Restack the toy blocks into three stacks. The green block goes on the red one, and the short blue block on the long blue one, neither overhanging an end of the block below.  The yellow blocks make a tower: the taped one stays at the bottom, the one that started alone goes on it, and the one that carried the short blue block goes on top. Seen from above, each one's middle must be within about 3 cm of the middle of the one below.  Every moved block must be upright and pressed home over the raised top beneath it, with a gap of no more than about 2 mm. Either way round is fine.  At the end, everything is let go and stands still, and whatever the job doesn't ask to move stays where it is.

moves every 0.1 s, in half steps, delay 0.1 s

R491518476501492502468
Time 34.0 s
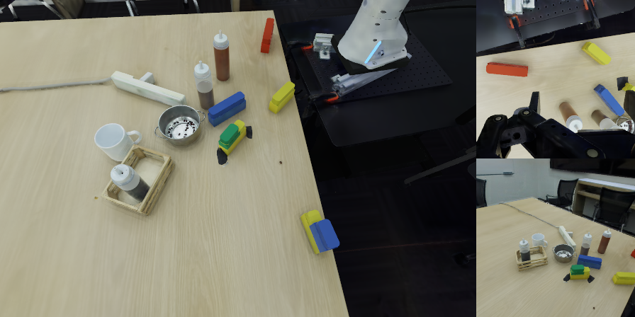C563 R532554424516598487494488401087e641482430

R481534456500486503469
R481534456500486503469
R477542444500484503485
R470548436498480504500
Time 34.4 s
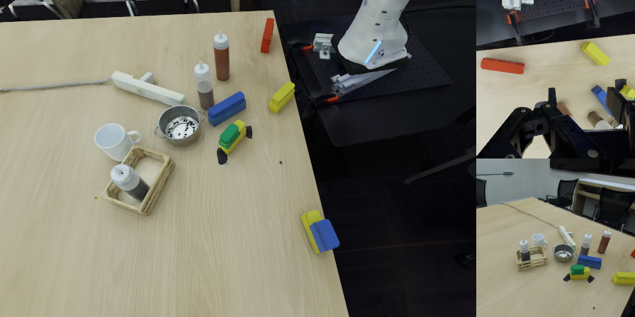C563 R530558419516598489500489401056e639482431

R467554426499478506500
R474544438498482504500
R475544435498482504500
R470546433498480504500
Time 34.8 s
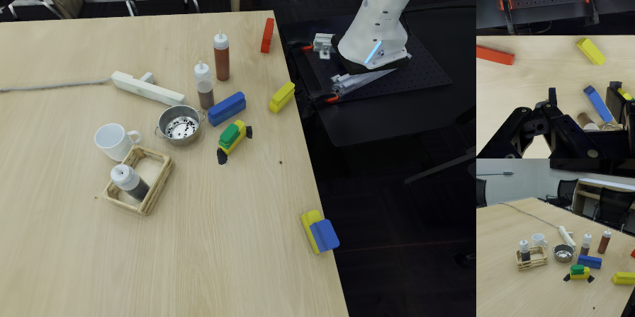C563 R526565410515599492510490401056e634480432

R467552426497478505500
R474542438497482503500
R475546435497482503500
R472546432498480504500
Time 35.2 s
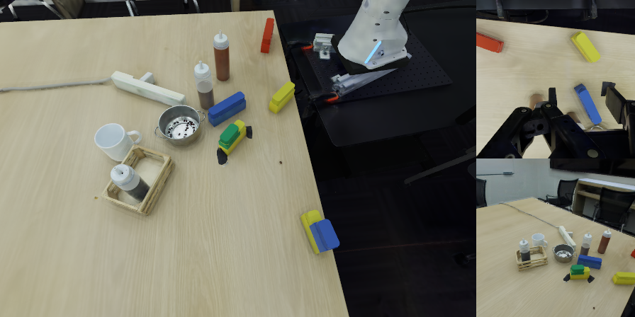C563 R522572401513599494520491402056e628477431

R467552423497476505500
R476542437497482503500
R475546435497482503500
R470546433497480503500
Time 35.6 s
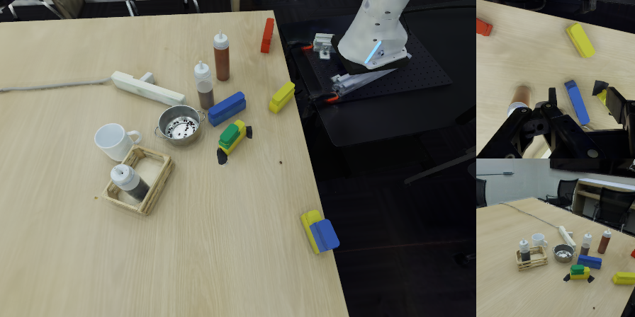C563 R519579392512599496530492405056e620475429

R467550423497478505500
R473540437497482503500
R472542432497482503500
R467542429497480503500
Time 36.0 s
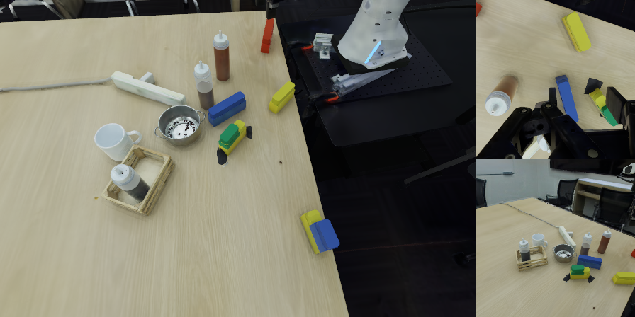C563 R516586384510599497539494408056e613474426

R460546418495478504500
R466536432497482503500
R465540430497482503500
R462542427497480503500
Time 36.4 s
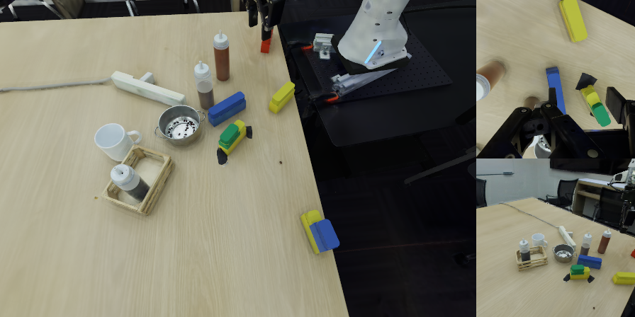C563 R512593375508600498548495413056e604473422

R459546420497476503500
R465536433498482501500
R463540431498480501500
R461544428500480503500
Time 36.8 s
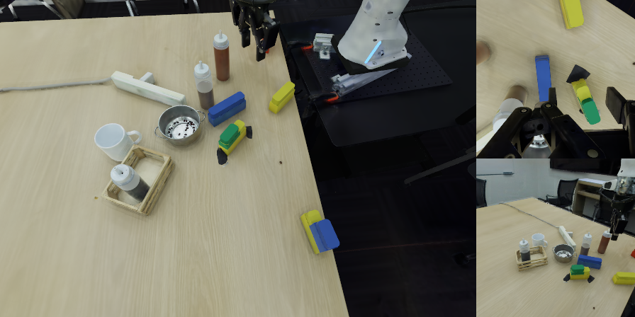C563 R509599366507600499556495418056e595474417

R456550422498476504500
R463540437500480503500
R461546438501480504500
R459548438502478506500
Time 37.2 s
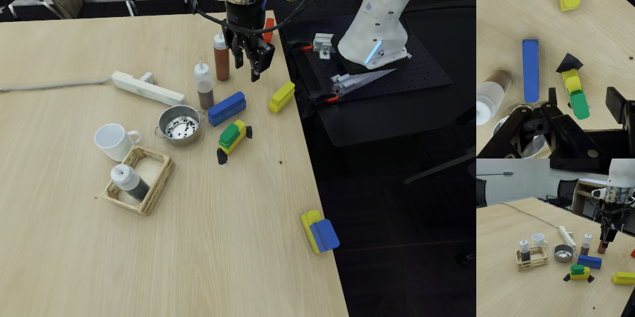C563 R505606357506600498564495423056e586476411

R457554429501474507500
R464544441502480506500
R464552441502480506500
R464552444502478506500
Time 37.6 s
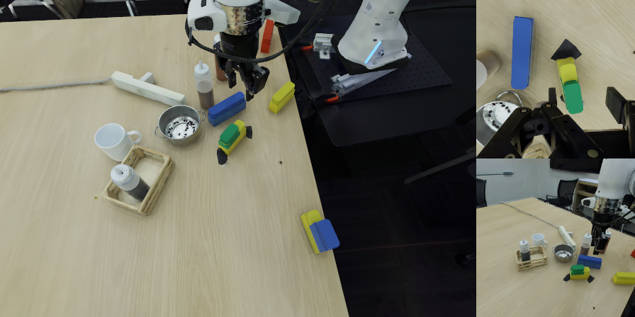C563 R502614349504600499571497430056e578479406

R465552446501478507500
R471540456501484504500
R473538465500486503500
R476532471500488503500
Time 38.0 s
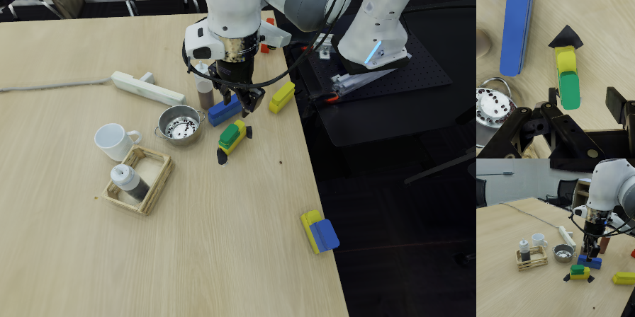C563 R499621343503600500576498436056e571483401

R475528474499488506500
R479526475499488506500
R482522479501490504500
R485514482500492503500
